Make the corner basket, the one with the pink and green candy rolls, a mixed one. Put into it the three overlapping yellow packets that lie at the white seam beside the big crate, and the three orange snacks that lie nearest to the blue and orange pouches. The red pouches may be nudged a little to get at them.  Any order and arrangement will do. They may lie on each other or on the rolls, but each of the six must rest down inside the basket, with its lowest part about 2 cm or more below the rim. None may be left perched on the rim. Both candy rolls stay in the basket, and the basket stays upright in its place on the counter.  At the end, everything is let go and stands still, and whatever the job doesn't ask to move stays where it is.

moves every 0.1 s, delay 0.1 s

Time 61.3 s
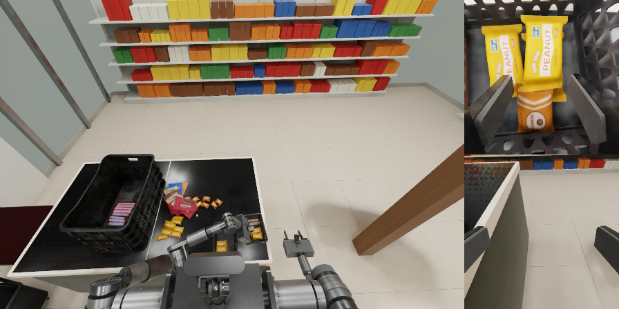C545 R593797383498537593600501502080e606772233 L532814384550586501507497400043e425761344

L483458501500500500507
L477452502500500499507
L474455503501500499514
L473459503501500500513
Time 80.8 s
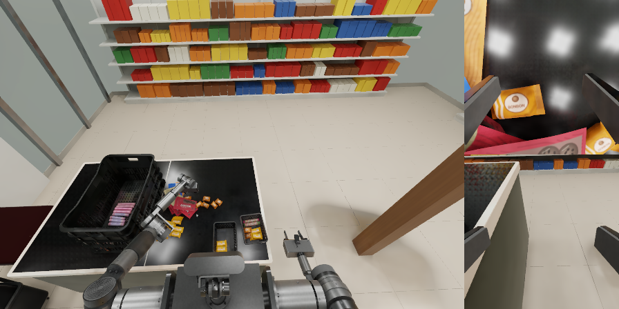C545 R593797383498537593600501502080e606772233 L419811465500597526600499503053e394732369

L493502495499495500465
L492502494499494500480
L491504493498494500494
L491505494498494500500
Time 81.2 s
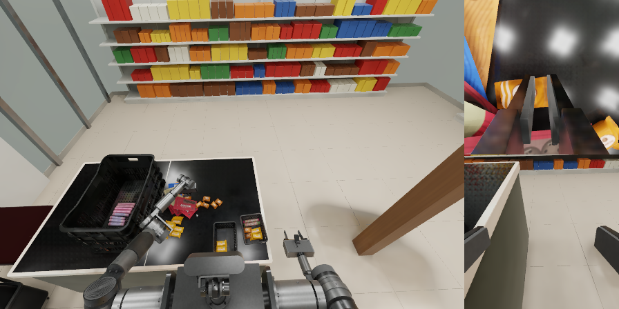C545 R593797383498537593600501502080e606772233 L416812462498597524599499511009e392734368

L493506495498495500500
L495507496499496500500
L497506498
L498507499
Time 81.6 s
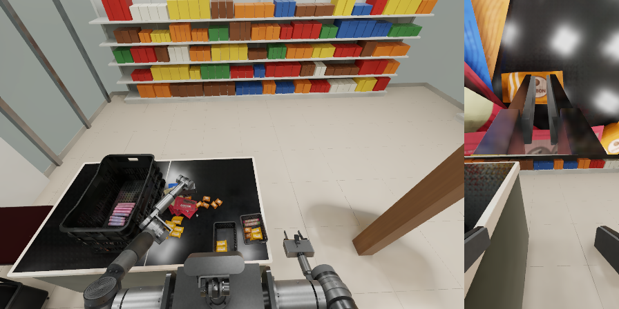C545 R593797383498537593600501502080e606772233 L414814460496598522598500517008e391735368

L500505500
L501503500
L501501501500501500500
L503501503500502499500
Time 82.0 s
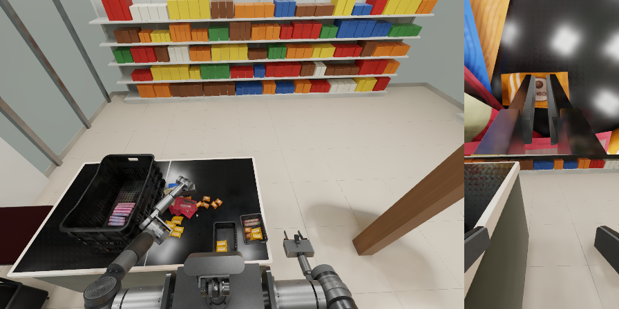C545 R593797383498537593600501502080e606772233 L413816460496597522598500518008e391735368

L504500504500503500500
L505499504501504500500
L507499505501504500500
L505501505501504500500e503492503
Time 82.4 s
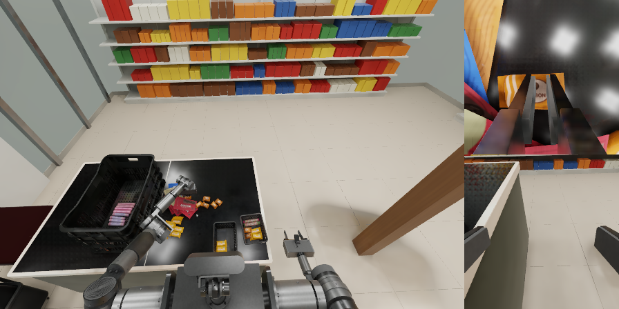C545 R593797383498537593600501502080e606772233 L415816462497597523599500513008e393733368

L507499506502505500500e502492503
L506499506502505501500
L505500506501504500500
L506500506501504500500
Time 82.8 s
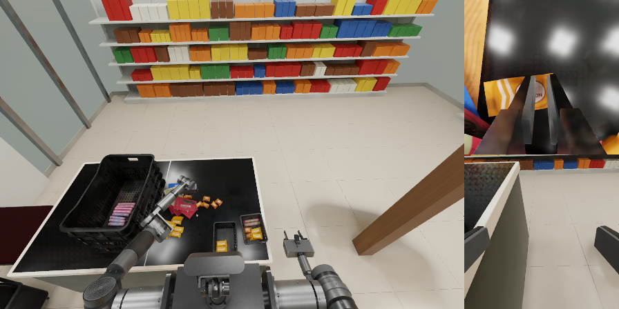C545 R593797383498537593600501502080e606772233 L417816465499597526600500506008e394731369

L504498504
hold
hold
hold
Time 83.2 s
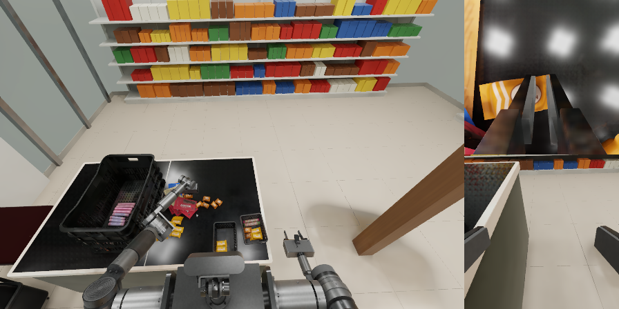C545 R593797383498537593600501502080e606772233 L418816466499597526600500503008e396729370

L500496500
L500491500
L496490500500501501527
L492492500500502502527
L490495500500502502535
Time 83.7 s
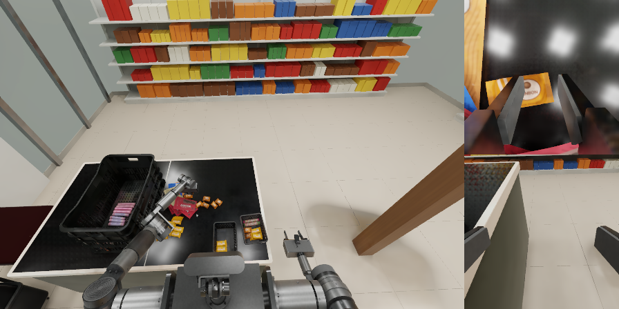C545 R593797383498537593600501502080e606772233 L418813465499597526600501502030e395729370

L490497500500502503526
L491499500500502503508
L493500500
L495500500
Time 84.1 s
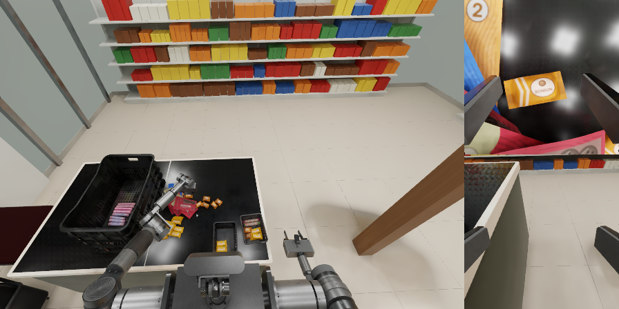C545 R593797383498537593600501502080e606772233 L415811465497597526600504499061e392729370

hold
hold
hold
L499507500
L499513500
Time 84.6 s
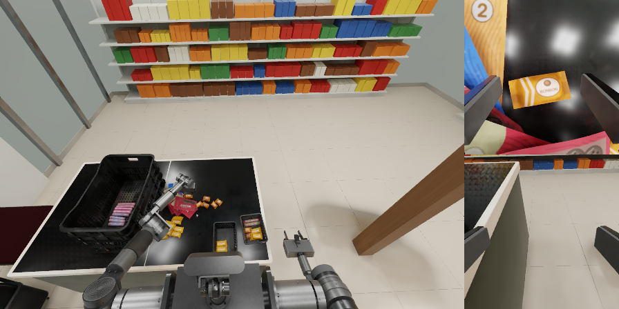C545 R593797383498537593600501502080e606772233 L414812465497597526600504499061e392730370

L499514498501500500500
L500513498e499508497
L500512498
L500510498
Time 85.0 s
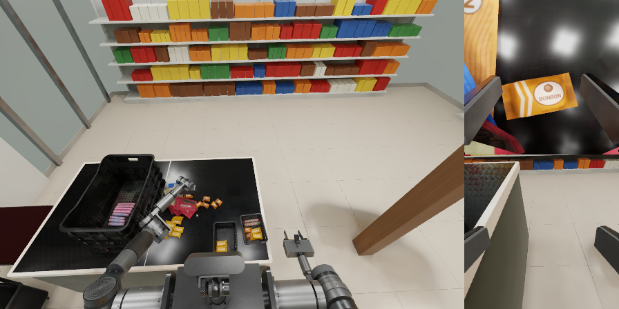C545 R593797383498537593600501502080e606772233 L414817465497596527600504499061e392732369

L500508499
L500507499
L500504499500501500495
L500502499500501501495
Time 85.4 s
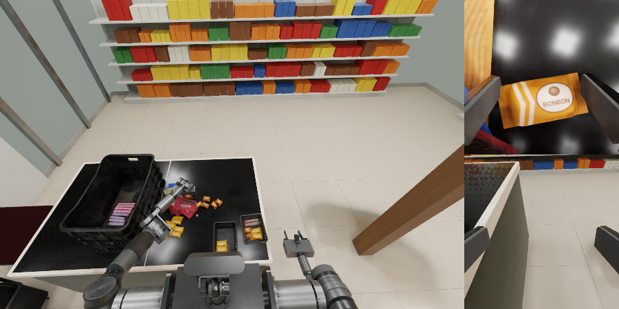C545 R593797383498537593600501502080e606772233 L413820465497596527600504499059e392733369

L500503500500500501494
L501502500500500500494
L500500500500500500494
L500500500500500500494
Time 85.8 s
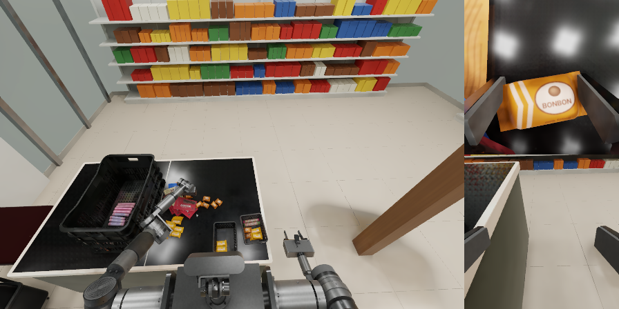C545 R593797383498537593600501502080e606772233 L413821465496596527600505498053e393733368

L500500500500500500495
L500500500500500500507
hold
hold
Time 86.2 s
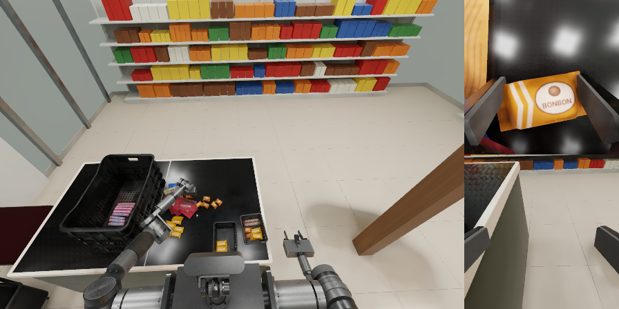C545 R593797383498537593600501502080e606772233 L413821465496596527600505498053e393733368

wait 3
L500498501
L500495501
L500490502501500500500
L500486503502500500500
L499480502
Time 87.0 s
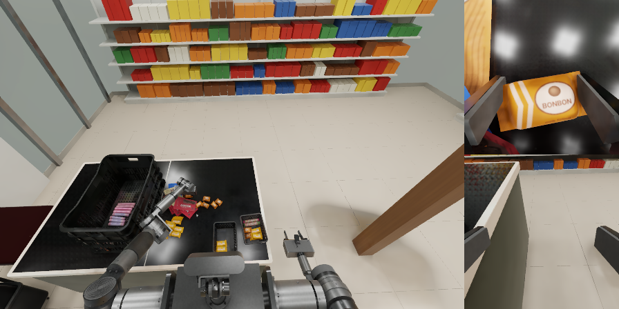C545 R593797383498537593600501502080e606772233 L414818465496596528600505498053e392733368

L499475500
L507468496
L515464492
L531467483501505498500
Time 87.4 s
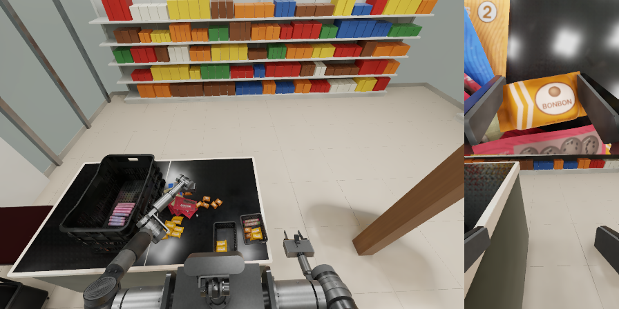C545 R593797383498537593600501502080e606772233 L415807463495596528600505498053e388733368

L545471475502511496500
L553481470503517495500
L556490468504519495500
L557494466504520495500
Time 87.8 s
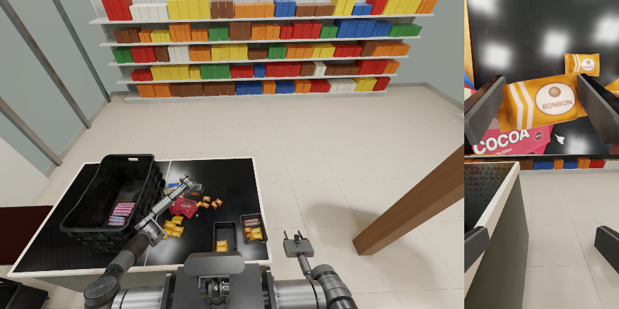C545 R593797383498537593600501502080e606772233 L435795454506595532598500480053e385738366

L557496465504520495500
L556497465504519494500e511524487
L557498464503520494500e516524487
L559499462503520494500
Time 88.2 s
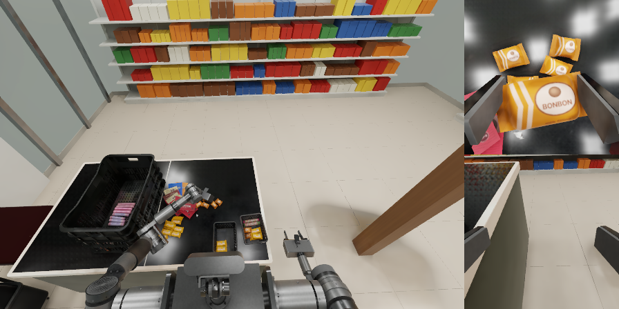C545 R593797383498537593600501502080e606772233 L459793440523591533587496452053e387747362

L558499462504519495500
L557500462503519495500
L557500462503520494500
L556500463504520494500e525516487
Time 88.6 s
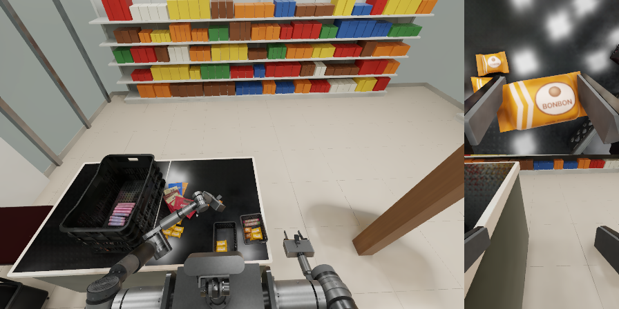C545 R593797383498537593600501502080e606772233 L484792426539587530569493428053e394753358

L556501463504520495500e529515486
L559501460502519494500
L557499462503519495500
L554501465504519495500
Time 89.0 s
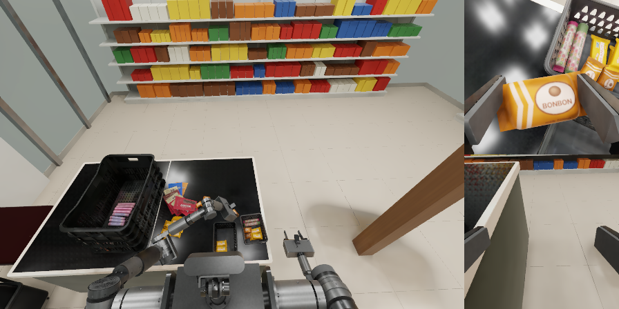C545 R593797383498537593600501502080e606772233 L509792411554581521544494410053e404757354

L552503466503518495500e530503490
L546511472502513496500e531505487
L543517476501510497500
L533523482500506499500
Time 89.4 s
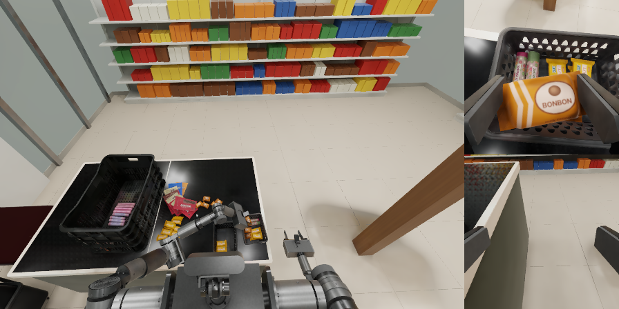C545 R593797383498537593600501502080e606772233 L530795399563577511521497402053e416758351

L524527488
L516527493e516509485
L511525496e513508486
L508520497
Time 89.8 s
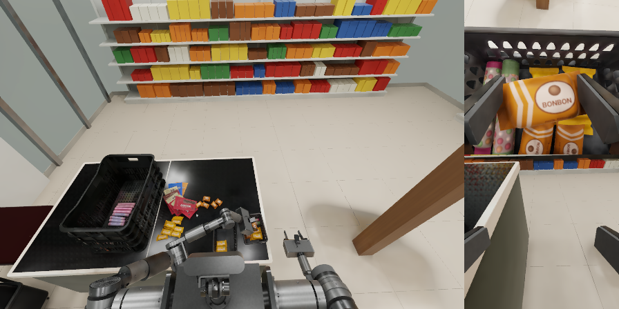C545 R593797383498537593600501502080e606772233 L539806395563577509517497402053e424759347

L505515498
L502508499500500500514
L500502500500500500511
hold
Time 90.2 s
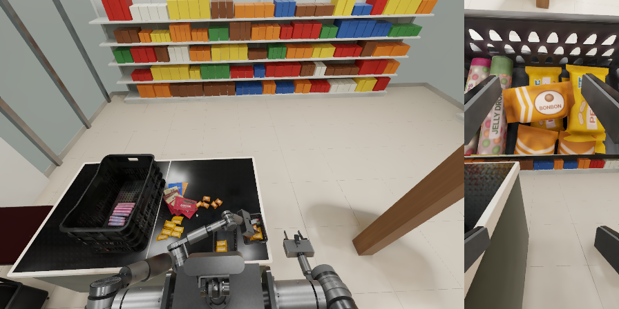C545 R593797383498537593600501502080e606772233 L541812395563577509518496402063e425760345

hold
hold
hold
L496486500
L491472500
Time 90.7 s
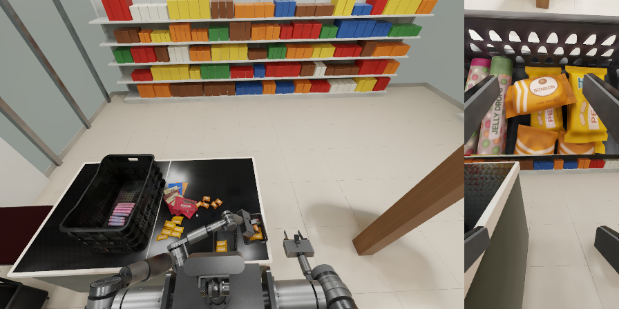C545 R593797383498537593600501502080e606772233 L541811395563577508518496402064e425760345

L484462501
L477458502e483501507
L473460502e481501507
L472463502
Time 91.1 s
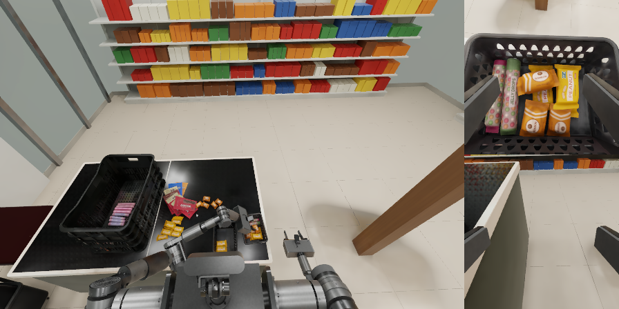C545 R593797383498537593600501502080e606772233 L534795394563577508517496402064e420759348

L483481502
L496494502
hold
hold
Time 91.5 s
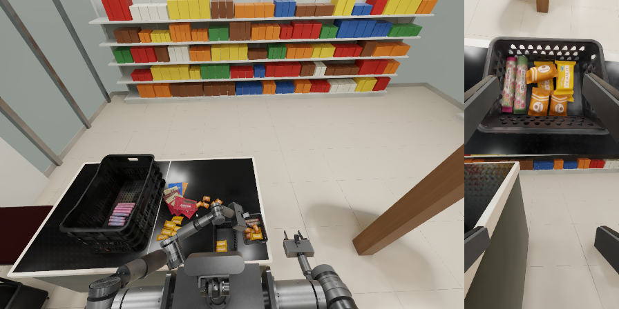C545 R593797383498537593600501502080e606772233 L528788394564577509517497402064e415759350

hold
hold
hold
hold
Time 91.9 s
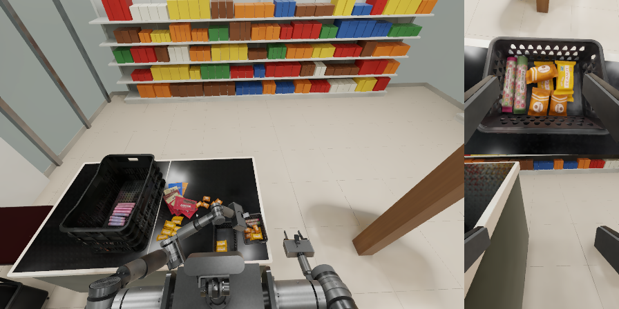C545 R593797383498537593600501502080e606772233 L528788394564577509517497402064e415759350

hold
hold
hold
hold
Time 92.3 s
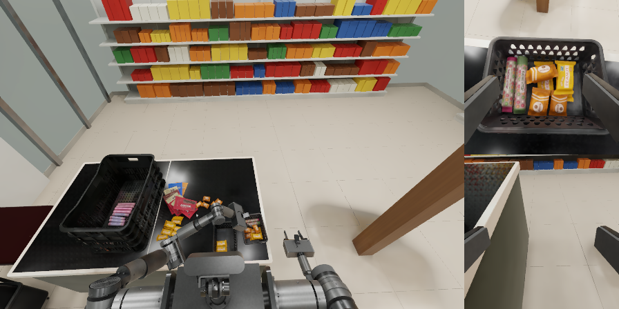C545 R593797383498537593600501502080e606772233 L528788394564577509517497402064e415759350

hold
hold
hold
hold
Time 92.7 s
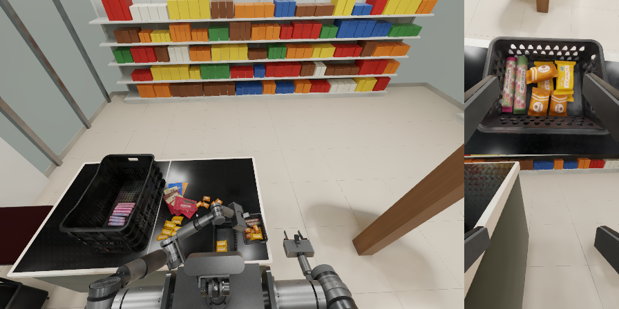C545 R593797383498537593600501502080e606772233 L528788394564577509517497402064e415759350

done
